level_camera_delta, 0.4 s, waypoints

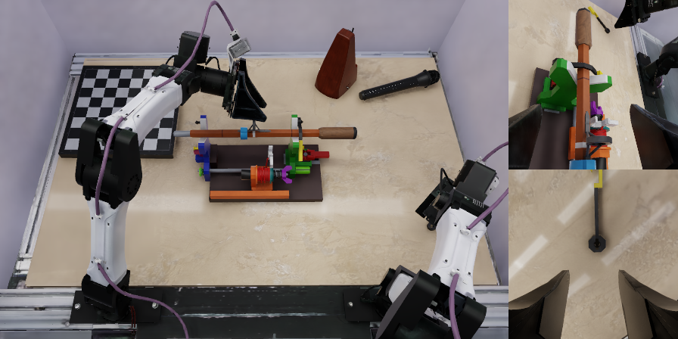R 415 889 345, 35 86 38, 72 2 -70, 49. L 9 760 574, 97 19 -12, 0 -55 -84, 86. Camera 957, -1 88 48, 100 1 0

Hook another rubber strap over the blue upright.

R511539507499499498501 L500500500500500500501
